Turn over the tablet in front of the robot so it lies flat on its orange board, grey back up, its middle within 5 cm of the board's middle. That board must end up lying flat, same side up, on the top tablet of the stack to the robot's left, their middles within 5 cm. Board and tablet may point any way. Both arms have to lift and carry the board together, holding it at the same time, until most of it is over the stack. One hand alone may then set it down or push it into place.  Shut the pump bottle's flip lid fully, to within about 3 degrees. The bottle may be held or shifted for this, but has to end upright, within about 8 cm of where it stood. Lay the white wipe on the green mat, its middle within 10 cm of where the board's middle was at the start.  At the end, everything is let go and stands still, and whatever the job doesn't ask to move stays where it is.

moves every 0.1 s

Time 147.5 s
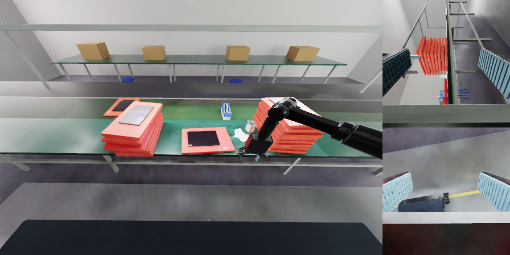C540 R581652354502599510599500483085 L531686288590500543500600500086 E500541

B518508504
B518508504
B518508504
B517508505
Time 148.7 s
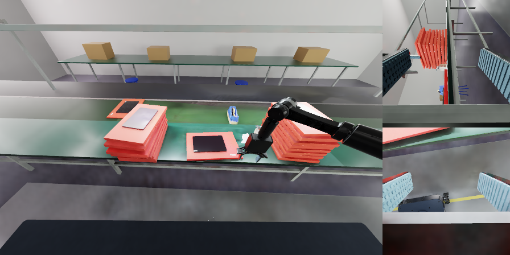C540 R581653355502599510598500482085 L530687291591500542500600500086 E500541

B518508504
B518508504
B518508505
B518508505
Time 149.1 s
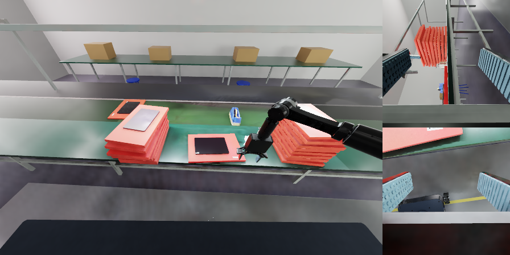C540 R582654355502599510598500483085 L531688290590500543500600500086 E500541

B518508505
B518508505
B518508505
B517508505
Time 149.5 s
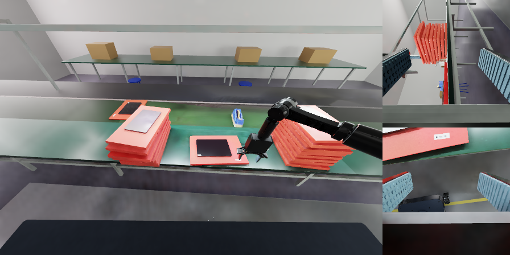C541 R585653354502599510598500482085 L534687289591500542500600500086 E500541

B517508505
B517507504
B518507504
B518507505
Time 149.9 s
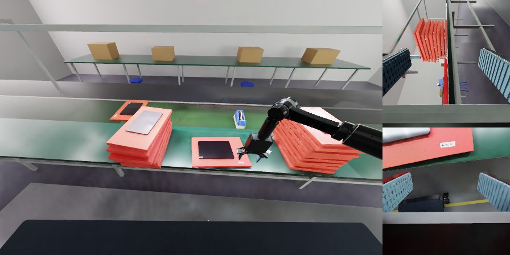C541 R584654356502599510599500483085 L533688291590500543500600500086 E500541

B518508505
B518508505
B518508505
B518508505
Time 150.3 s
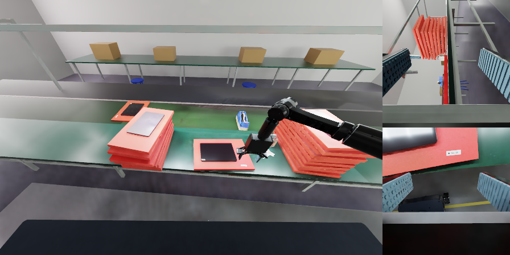C540 R582652359502599510598500482085 L531685294591500542500600500086 E500541

B518508505
B518508504
B518508504
B518508504
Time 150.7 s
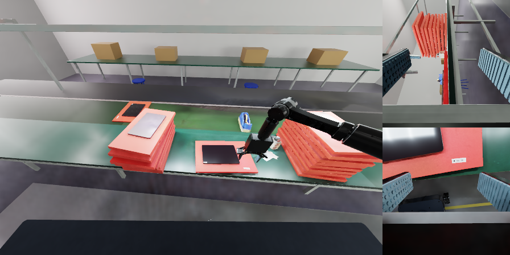C540 R581653357502599510598500482085 L529687292591500542500600500086 E500541

B518508505
B517508505
B517508505
B517508505
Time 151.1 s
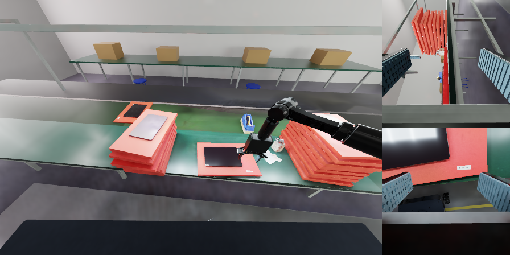C540 R585649356502599510599500483085 L535683290590500543500600500086 E500541

B518507505
B518507505
B518507505
B518508504
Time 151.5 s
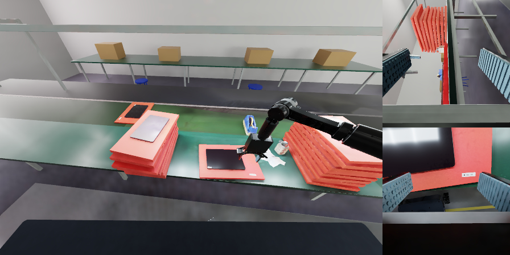C541 R582654356502599510598500482085 L531688291591500542500600500086 E500541

B518508504
B518508505
B518508505
B518508505
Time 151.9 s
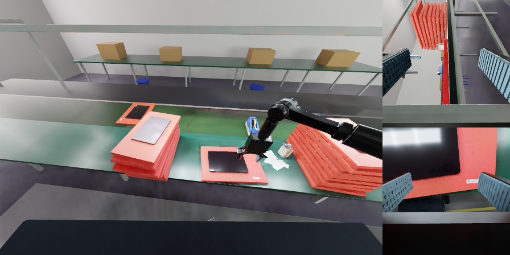C541 R582653358502599510599500483085 L531687293590500543500600500086 E500541

B518508505
B518508505
B518508505
B518508504
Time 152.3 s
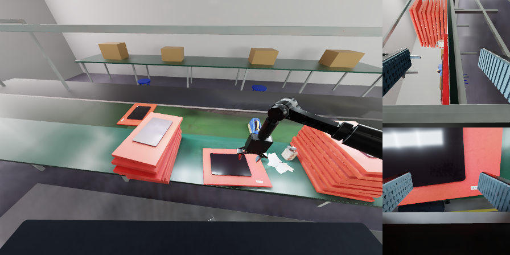C540 R579654355502599510598500483085 L529687290590500543500600500086 E500541

B518508504
B518508505
B518507505
B518507505
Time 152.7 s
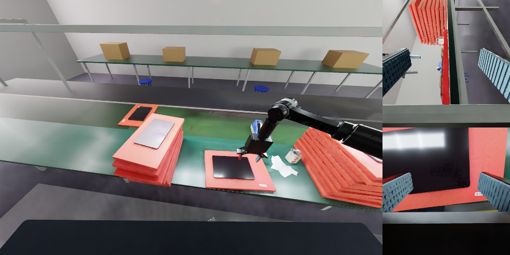C541 R580653354502599510599500483085 L529687288590500543500600500086 E500541

B517507505
B517508505
B517508504
B518508504
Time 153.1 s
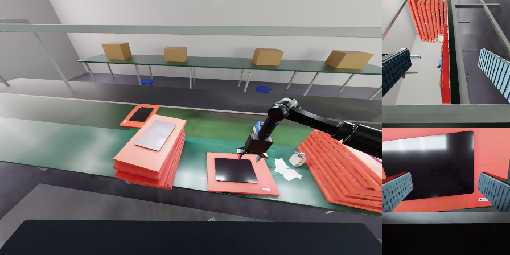C540 R581653356502599510598500482085 L530687291591500542500600500086 E500541

B518508505
B518508505
B518508505
B518508505
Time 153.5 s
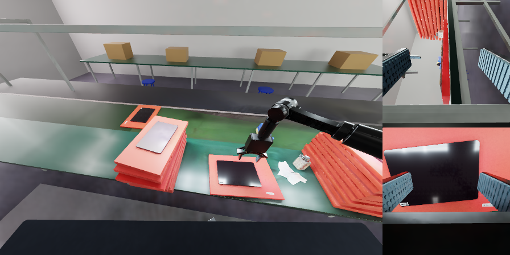C541 R584653355502599510598500482085 L533686290591500542500600500086 E500541

B518507505
B518507505
B518507504
B518508505
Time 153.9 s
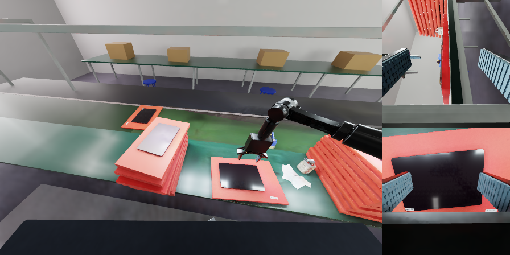C541 R580653355502599510598500482085 L529687290591500542500600500086 E500541

B518508505
B513506503
B509504502
hold
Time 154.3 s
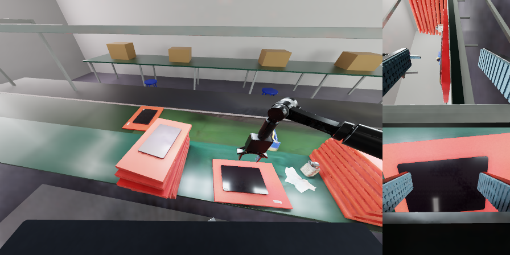C541 R581653350502599510598500482085 L531687285591500543500600500086 E500541

hold
hold
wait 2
R501503503
R505508511500500501500
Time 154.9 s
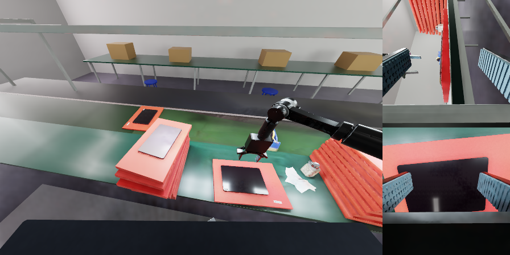C541 R582654351502599510598500482085 L531687285591500543500600500086 E500541

R510516521499500502500
R515523528
R521529532500500501500
R527533533
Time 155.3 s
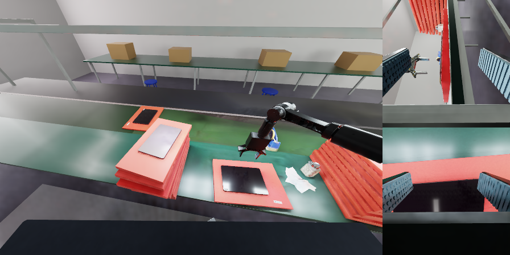C541 R590664364500599510599502483085 L531687285591500543500600500086 E500541

R531536530
R535537527
R534535522
R531529516500501499500
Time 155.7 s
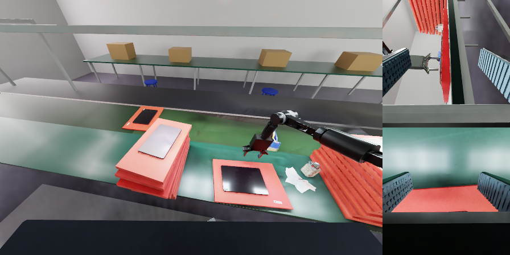C541 R603678374500600510599502483085 L531687285591500543500600500086 E500541

R524522510500501498500
R514514505
R504506501
R500501500
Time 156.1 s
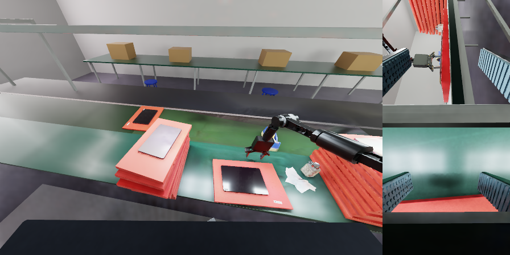C541 R610684377502599510598500482085 L531687285591500543500600500086 E500541

hold
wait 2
R500506499
R499512499498500500500
R499514498497500500500
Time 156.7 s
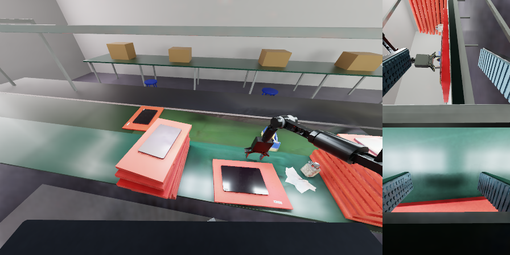C541 R610687377502600509598500482085 L531687285591500543500600500086 E500541

R499514498497500501500
R498514497497500501500
R499508498
R497503493497500500500
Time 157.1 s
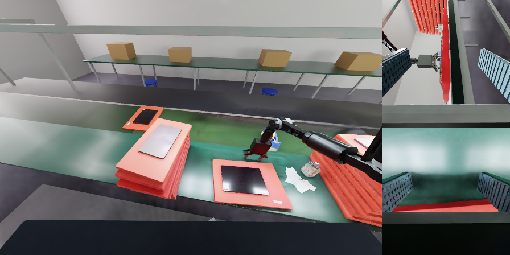C541 R610691376501600505598500482085 L531687285591500543500600500086 E500541

R496501488495499501500
R496501487495500501500
R497500487497500500500
R496499488
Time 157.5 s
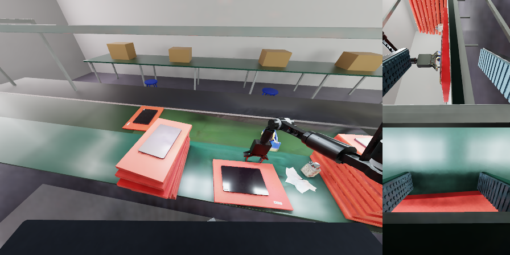C541 R609691371500600500599500483085 L531687285591500543500600500086 E500541

R497499486498501501500
R498499486
R497499486498500500500
R498498487
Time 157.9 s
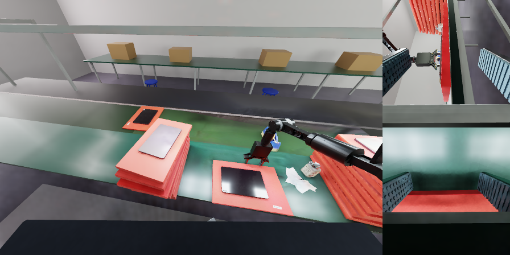C541 R607691365500600497599500484085 L531687285590500543500600500086 E500541

R497498486498501500500
R499499486
R498499486
R498499486
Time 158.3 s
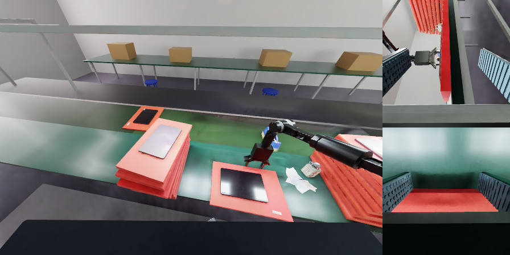C541 R605690360500600496598500481085 L531687285591500543500600500086 E500541

R498500486
R498500486
R497500486
R498500487
